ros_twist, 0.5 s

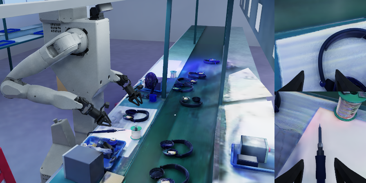R 248 -178 62, 69 34 -64, 43 -90 -1, 46. L 320 170 72, 68 -11 -72, -15 -99 0, 46. Camera 982 -1645 868, -33 88 -34, 94 35 0

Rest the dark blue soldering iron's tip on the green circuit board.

right_twist: {linear: {x: 0.000, y: -0.001, z: -0.083}, angular: {x: 0.00, y: 0.02, z: 0.02}}
right_gripper: {position: 0.031}
left_twist: {linear: {x: -0.001, y: 0.001, z: -0.001}, angular: {x: 0.00, y: 0.01, z: 0.00}}
left_gripper: {position: 0.046}
